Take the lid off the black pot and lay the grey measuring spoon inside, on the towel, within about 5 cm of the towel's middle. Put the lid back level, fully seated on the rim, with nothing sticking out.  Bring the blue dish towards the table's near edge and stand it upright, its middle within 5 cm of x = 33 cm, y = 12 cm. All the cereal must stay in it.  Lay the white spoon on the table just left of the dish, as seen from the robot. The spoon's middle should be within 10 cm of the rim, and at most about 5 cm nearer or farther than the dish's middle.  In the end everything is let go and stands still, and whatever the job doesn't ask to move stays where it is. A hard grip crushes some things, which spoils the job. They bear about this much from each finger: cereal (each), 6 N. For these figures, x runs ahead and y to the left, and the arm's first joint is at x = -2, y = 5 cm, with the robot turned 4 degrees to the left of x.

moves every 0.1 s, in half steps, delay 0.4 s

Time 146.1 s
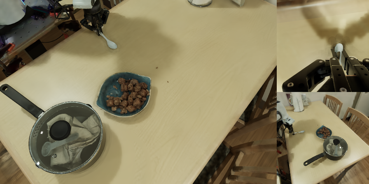C563 R458649402503600496577500563012e412485415

R494500502
R494500502
R494500502500500500522
R494498502500500500522
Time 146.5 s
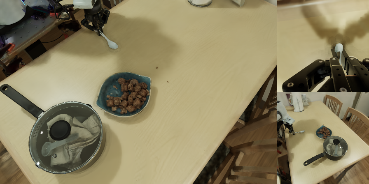C563 R459649402504600496577500563012e412485415

R500476481500500500522
R504456461500498500512
R509450443492478509500
R510448434484458516500
R515452430480442521500
